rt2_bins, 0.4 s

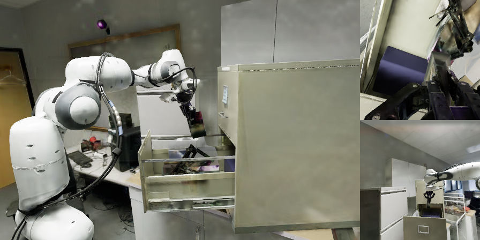R 617 -96 510, 22 -15 -97, 56 83 0, 19. Camera -177 -554 752, 81 53 -24, 54 -84 -5

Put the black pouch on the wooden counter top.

0 116 161 138 129 124 147 254
